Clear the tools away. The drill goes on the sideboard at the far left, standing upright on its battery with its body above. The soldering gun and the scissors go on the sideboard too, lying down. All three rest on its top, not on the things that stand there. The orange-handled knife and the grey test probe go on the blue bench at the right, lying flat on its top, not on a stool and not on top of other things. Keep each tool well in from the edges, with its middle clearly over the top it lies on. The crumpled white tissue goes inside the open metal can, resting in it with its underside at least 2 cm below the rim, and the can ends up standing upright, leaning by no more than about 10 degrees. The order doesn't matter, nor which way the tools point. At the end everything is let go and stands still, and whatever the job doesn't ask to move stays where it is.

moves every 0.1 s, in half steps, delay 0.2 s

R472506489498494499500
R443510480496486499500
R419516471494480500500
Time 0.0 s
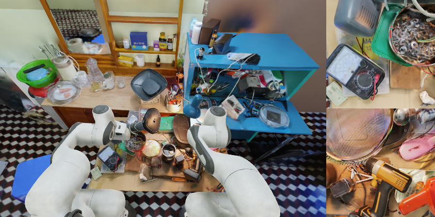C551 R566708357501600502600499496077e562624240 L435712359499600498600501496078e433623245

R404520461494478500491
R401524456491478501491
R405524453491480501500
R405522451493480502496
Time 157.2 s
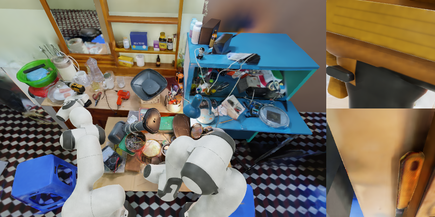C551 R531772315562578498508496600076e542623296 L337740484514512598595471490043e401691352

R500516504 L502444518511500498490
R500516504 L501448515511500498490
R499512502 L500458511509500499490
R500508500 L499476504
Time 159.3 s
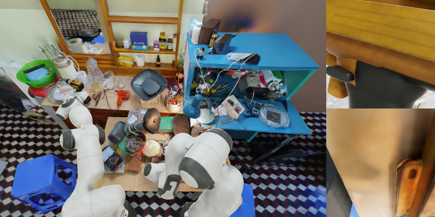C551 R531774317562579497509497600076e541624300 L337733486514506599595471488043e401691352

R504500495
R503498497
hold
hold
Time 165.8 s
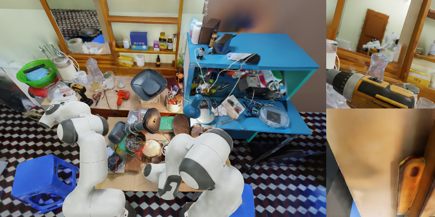C551 R531774316562579497509497600076e541624299 L333715457514506599595470488078e415659346

hold
hold
L496502499
L496502500
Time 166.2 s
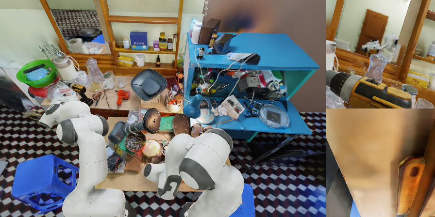C551 R531774316562579497509497600076e541624299 L334714457514506599595470488078e415658346

L496502500
L496500500
hold
hold
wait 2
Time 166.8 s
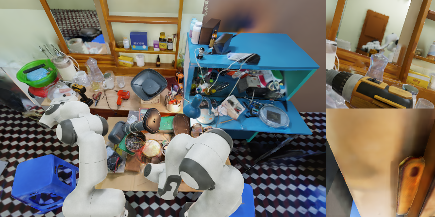C551 R531774316562578497509497600076e541624300 L333714456514506599595470488078e415658346

R500512496
R499522491
R499528487
R498534484
R497536486
R496538488
R495538492
R497540492
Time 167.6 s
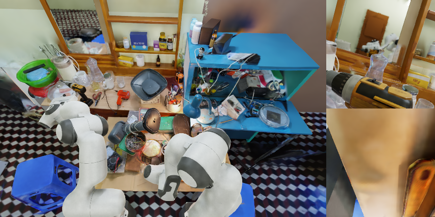C551 R531776314563578496509498600076e539625301 L333714457514506599595470488078e415658346

R498534495
R499530497
R500524500
R499520502
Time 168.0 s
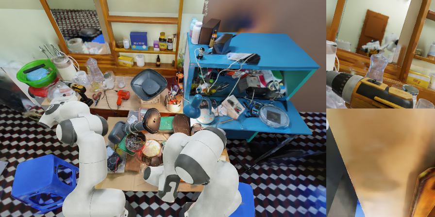C551 R531778313563578496509498600076e537627304 L333714457514506599595470488078e415658346

R499520504
R499518504
R499518502
R500512500
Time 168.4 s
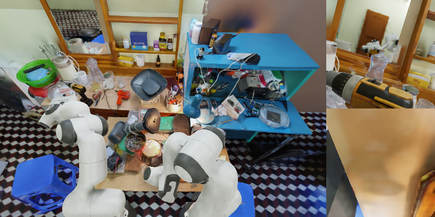C551 R531779313562578497509497600076e537627305 L333714457514506599595470488078e415658346

R498508499
hold
hold
hold
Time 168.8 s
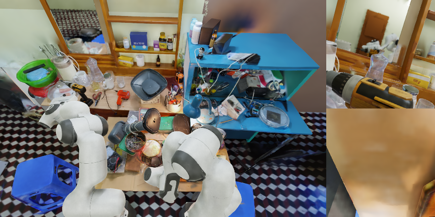C551 R531781313562578496509497600076e536629307 L333714457514506599595470488078e415658346

R502496501
R502496501
R502496501
R502496501
R502496501
R502496501
R502496501
R502496501
R502496501
R502496501
R502496501
R502496501
R502496501
R502496501
R502498501
R503502499
R503506499
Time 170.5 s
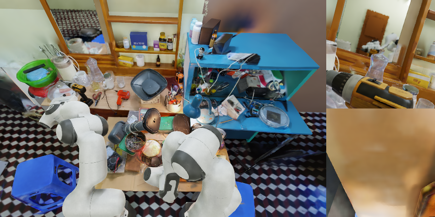C551 R530781313562579497509497600076e535629307 L333714457514506599595470488078e415658346

R503508499
R503512499
R503514499
R503518499
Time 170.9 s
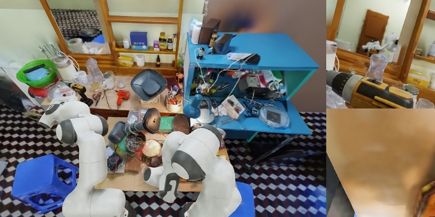C551 R530781313562579497508497600076e535629307 L333714457514506599595470488078e415658346

R501520498
R501522498
R501526498
R501528498
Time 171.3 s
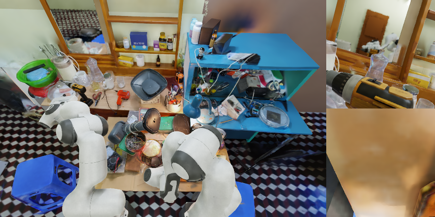C551 R530781313562579499508496600076e535629307 L333714457514506599595470488078e415658346

R500500500500500500500
hold
hold
hold
